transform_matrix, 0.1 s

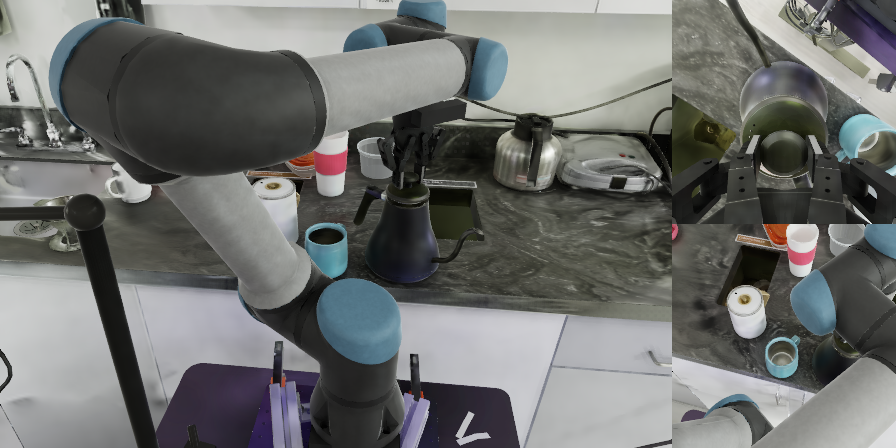R 325 -68 201, 0 0 -100, -57 82 0, 35. Camera -526 -22 635, 84 9 -54, 10 -99 0
matrix: -0.824 -0.567 0.000 0.325 -0.567 0.824 -0.002 -0.068 0.001 -0.001 -1.000 0.201; gripper: 0.035

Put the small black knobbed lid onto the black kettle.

matrix: -0.824 -0.566 -0.002 0.324 -0.566 0.824 0.000 -0.069 0.002 0.001 -1.000 0.194; gripper: 0.000
